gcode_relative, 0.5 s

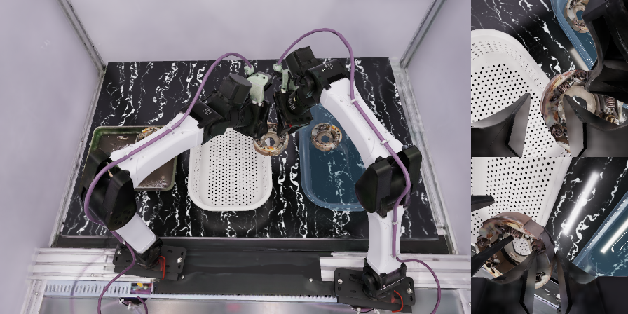R 346 -31 198, 14 40 -91, 46 -84 -30, 23. L 351 35 204, 57 -50 -65, -50 -84 21, 41. Camera -161 -2 973, 47 10 -88, 13 -99 -4

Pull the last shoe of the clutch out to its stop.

T1 G91 G1 X0.0 Y0.1 Z0.0 A0.1 B0.0 C0.0 S0.0
T2 G91 G1 X-2.0 Y-1.7 Z1.5 A-0.4 B0.0 C0.0 S0.0
